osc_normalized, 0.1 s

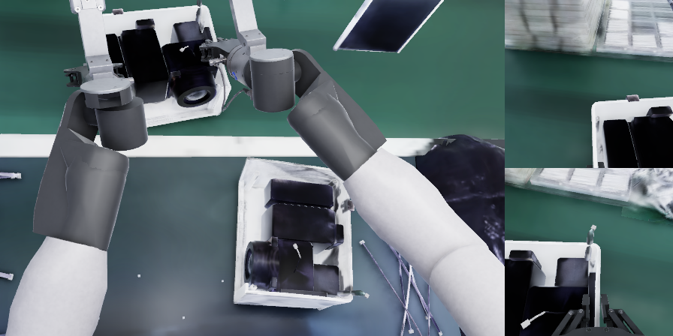R 678 32 132, 70 15 -70, 21 -98 1, 14. L 624 245 122, 70 15 -70, 21 -98 0, 6. Camera 130 199 877, 37 -25 -90, -10 -97 23

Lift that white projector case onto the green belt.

[0.034, -0.006, -0.002, 0.000, 0.001, -0.011, 1.00, 0.044, -0.005, -0.004, -0.001, 0.000, -0.007, 1.00]
